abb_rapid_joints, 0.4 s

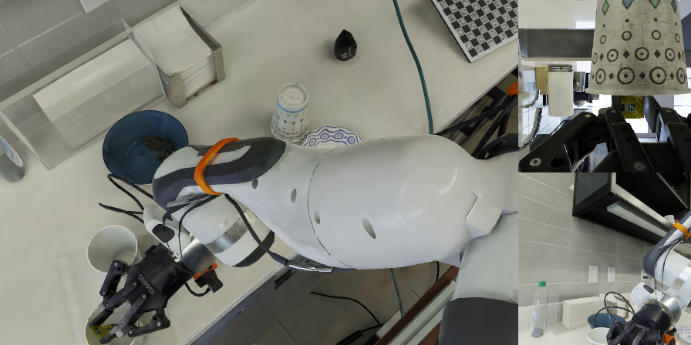R joints -18 4 37 -145 94 117 -145, 398 355 131, -1 95 -32, -100 -1 1, 28. Camera 165 233 882, 34 -29 -89, -64 -77 0
MoveAbsJ [-18.1,4.0,37.2,-144.6,94.3,117.1,-145.3], vmax, fine, tool0;
g_MoveTo 28.3;

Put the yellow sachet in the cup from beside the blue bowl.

MoveAbsJ [-17.3,4.1,36.9,-144.5,94.6,117.7,-145.6], vmax, fine, tool0;
g_MoveTo 0.1;
